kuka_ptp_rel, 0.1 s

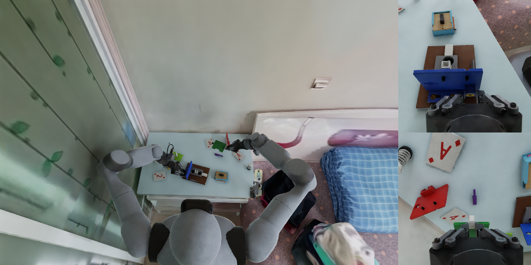R joints 36 50 -100 69 -102 7 34, 635 -165 126, 27 59 -76, -91 42 0, 12. L joints -36 -56 115 -74 -59 -19 43, 467 112 40, -16 -59 -80, -96 26 0, 20. Camera -103 -24 1396, 56 3 -83, 3 -100 -2

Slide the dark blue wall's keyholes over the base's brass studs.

R: GRIP(0.0)
L: PTP_REL {A1 0.12, A2 -0.03, A3 0.02, A4 0.01, A5 0.06, A6 -0.04, A7 -0.12}
L: GRIP(5.2)
